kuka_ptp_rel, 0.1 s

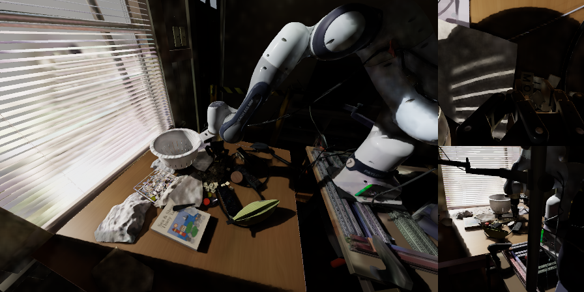R joints -12 46 6 -107 -10 153 -86, 615 -62 28, 0 -1 -100, -100 4 0, 35. Camera 459 493 601, 20 -75 -63, -97 -26 1

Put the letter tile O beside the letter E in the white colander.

PTP_REL {A1 0.02, A2 0.08, A3 -0.03, A4 -0.09, A5 -0.02, A6 0.16, A7 0.02}
GRIP(35.1)
